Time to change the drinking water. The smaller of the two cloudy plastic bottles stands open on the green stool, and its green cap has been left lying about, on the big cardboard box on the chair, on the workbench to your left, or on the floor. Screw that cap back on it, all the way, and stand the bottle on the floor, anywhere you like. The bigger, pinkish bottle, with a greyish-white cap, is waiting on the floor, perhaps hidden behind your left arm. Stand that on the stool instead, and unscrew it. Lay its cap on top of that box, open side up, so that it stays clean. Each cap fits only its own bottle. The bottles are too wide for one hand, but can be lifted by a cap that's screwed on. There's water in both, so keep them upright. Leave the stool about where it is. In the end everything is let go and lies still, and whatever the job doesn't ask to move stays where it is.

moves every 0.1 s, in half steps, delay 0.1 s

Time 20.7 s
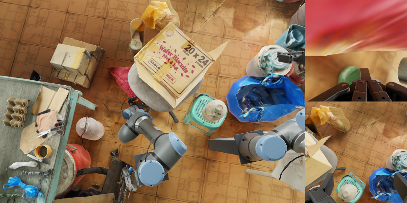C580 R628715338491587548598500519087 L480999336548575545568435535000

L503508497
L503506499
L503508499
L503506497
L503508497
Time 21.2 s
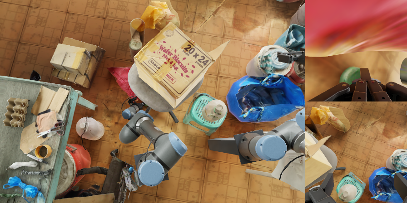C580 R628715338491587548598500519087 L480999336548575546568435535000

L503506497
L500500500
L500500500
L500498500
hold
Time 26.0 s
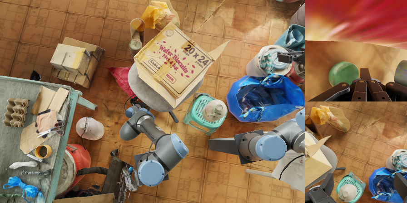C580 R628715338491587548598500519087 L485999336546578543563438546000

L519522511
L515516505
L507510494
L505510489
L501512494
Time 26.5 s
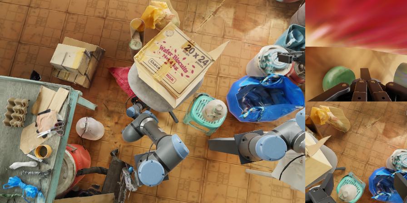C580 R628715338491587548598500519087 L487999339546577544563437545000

L501506492
L501506492
L501506492
L501506492
L501506492
L501504494
L501502498
L500500500500500500500
hold
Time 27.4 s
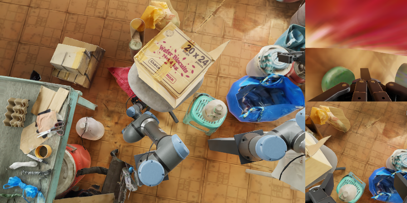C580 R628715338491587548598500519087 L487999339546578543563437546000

hold
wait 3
L497502497
L494502493
L491502492
L487502490
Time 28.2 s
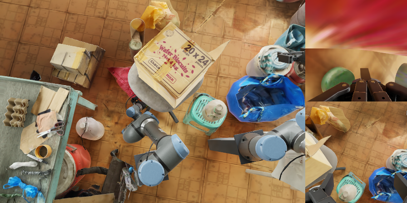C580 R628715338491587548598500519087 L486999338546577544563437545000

L487502490
L489502491
L490502493
L490502493
L484502493
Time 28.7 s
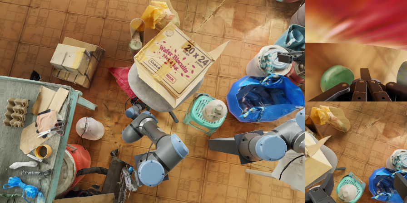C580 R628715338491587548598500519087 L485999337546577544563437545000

L488502493
L485502494
L481504494
L490502498
L485502500
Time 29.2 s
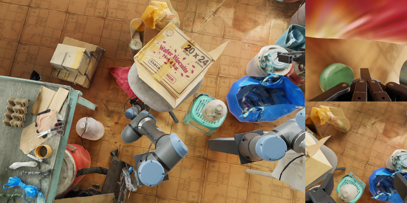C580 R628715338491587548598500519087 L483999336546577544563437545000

hold
L495500502
L493500501
L493500501
L496502498
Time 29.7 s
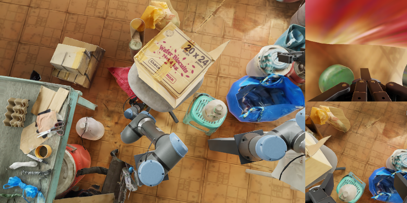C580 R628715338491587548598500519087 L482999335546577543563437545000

L496502498
L495500498
L493500495
L493500495
L496498500
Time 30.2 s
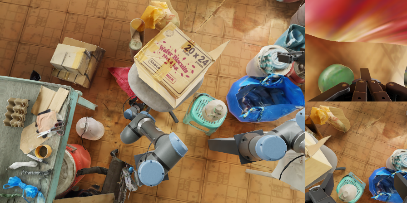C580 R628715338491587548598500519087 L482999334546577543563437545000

L497498503
L496498505
L498500505
hold
L500500500
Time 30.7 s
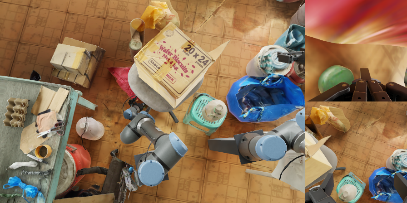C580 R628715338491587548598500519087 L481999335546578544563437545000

L500500500
hold
L495498507
hold
hold
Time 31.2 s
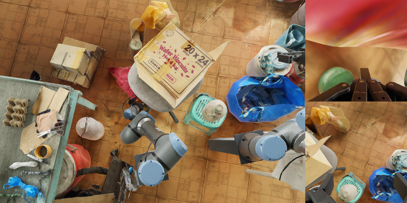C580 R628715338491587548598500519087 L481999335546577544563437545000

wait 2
L494502489499500502500
L487504479496500505500
L484502478496500505500
L476500485495502507500
L472500485494502508500
L473500488492502509500
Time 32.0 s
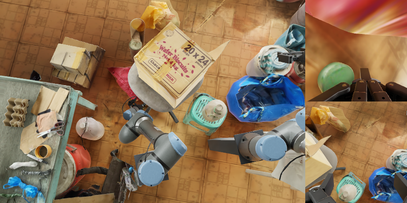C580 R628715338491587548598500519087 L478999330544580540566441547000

L473500488492500509500
L472500485492502509500
L469502482491502511500
L476500490494502508500
L475500491493500510500
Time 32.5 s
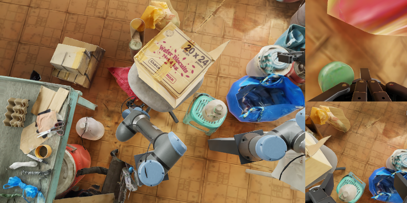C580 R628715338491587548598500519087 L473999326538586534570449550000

L474500489492500509500
L468500484488500512500
L474500489492500509500
L475500487492502509500
L473500486491502511500
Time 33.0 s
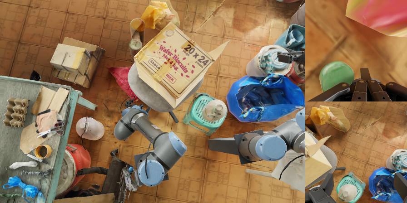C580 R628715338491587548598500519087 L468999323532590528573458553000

L468500484488502512500
L476500490492500509500
L474500489492500509500
L475500487491500511500
L466500483489502515500
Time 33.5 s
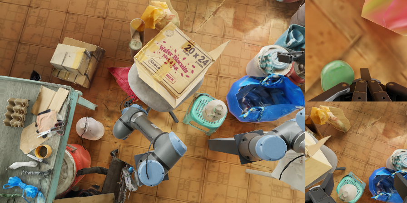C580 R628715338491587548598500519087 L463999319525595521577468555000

L475500487491500511500
L475500487491500511500
L475500487491500511500
L470500484488502512500
L468500484488502512500
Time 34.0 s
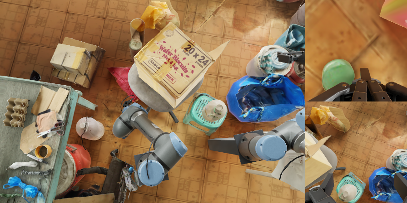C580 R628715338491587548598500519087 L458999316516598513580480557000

L468500484487500514500
L477500488491500511500
L486486496495500507500
L495472502
L491464500498500504540
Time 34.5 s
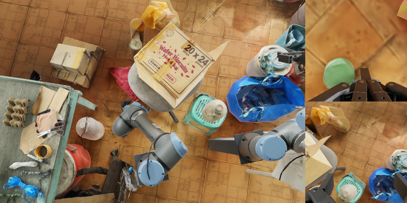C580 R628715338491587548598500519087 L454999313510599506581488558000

L486464498498500505540
L476468490496500509540
L471470487493500510540
L473480488494500508540
L481488494496500505540
